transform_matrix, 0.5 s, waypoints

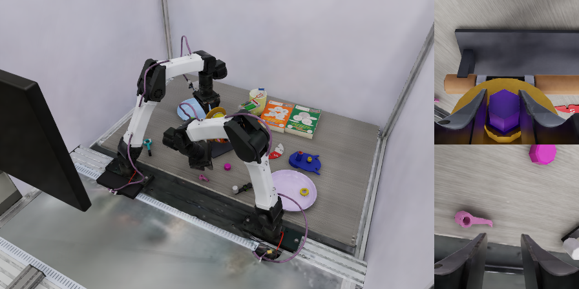R 120 11 81, 60 -8 -80, 28 -91 31, 30. L 360 119 132, 0 0 -100, 87 -49 0, 24. Camera -623 -412 1006, 65 33 -69, 45 -89 0
right matrix: 0.749 0.285 0.599 0.120 0.410 -0.909 -0.080 0.011 0.521 0.306 -0.797 0.081; gripper: 0.030
left matrix: 0.492 0.871 -0.004 0.360 0.871 -0.492 0.003 0.119 0.001 -0.005 -1.000 0.132; gripper: 0.024

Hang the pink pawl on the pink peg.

right matrix: 0.946 -0.008 0.325 0.094 0.029 -0.994 -0.108 0.008 0.324 0.112 -0.939 0.077
left matrix: 0.491 0.871 -0.004 0.360 0.871 -0.491 0.004 0.119 0.001 -0.005 -1.000 0.131; gripper: 0.000
